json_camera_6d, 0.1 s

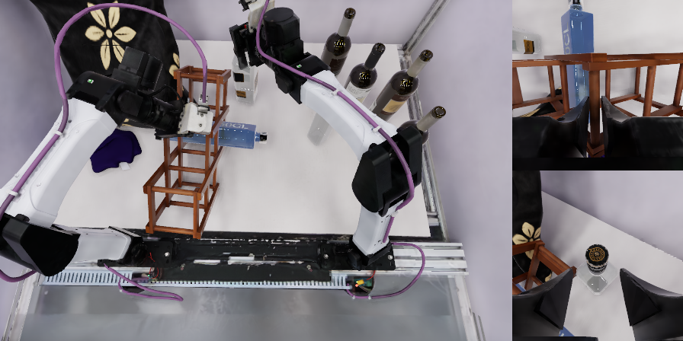R -21 -324 713, -48 -66 58, 86 -48 16, 65. L -160 -96 680, 59 17 79, -12 99 -12, 12. Camera 830, 0 -33 -94
{"right": {"position": [-0.021, -0.324, 0.713], "rotation": [-0.171, -0.575, -0.800, 0.860, -0.483, 0.163], "gripper": 0.065}, "left": {"position": [-0.160, -0.096, 0.680], "rotation": [0.796, 0.024, -0.605, -0.120, 0.986, -0.120], "gripper": 0.012}}

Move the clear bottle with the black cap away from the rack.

{"right": {"position": [-0.034, -0.339, 0.737], "rotation": [-0.176, -0.594, -0.785, 0.860, -0.480, 0.171], "gripper": 0.065}, "left": {"position": [-0.160, -0.096, 0.680], "rotation": [0.797, 0.024, -0.604, -0.120, 0.986, -0.119], "gripper": 0.000}}
